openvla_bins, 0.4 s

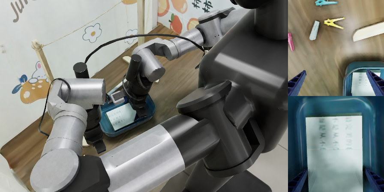R -60 62 1035, -30 65 70, -45 -74 49, 98. L -171 147 841, -8 58 81, -48 -74 48, 103. Camera 929, 0 -54 -84

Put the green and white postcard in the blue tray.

148 96 106 131 132 123 255 128 128 128 128 128 128 255
